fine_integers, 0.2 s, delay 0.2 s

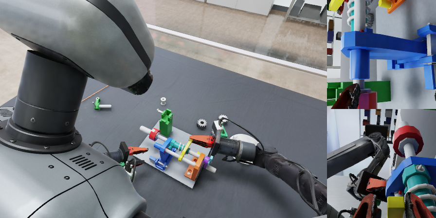R 360 -112 126, -25 97 -1, 7 0 -100, 19. L 238 21 95, 72 -56 -41, -46 5 -89, 51. Camera 4 -197 696, 57 33 -76, 50 -87 0
36015,-11243,12580,-15665,-2565,1451,1890,23785,2050,9536,-12993,19835,-14564,5108

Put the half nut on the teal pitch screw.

37236,-14627,12799,-15796,-2749,1334,1846,28449,14065,10639,-14073,21132,-11583,5078
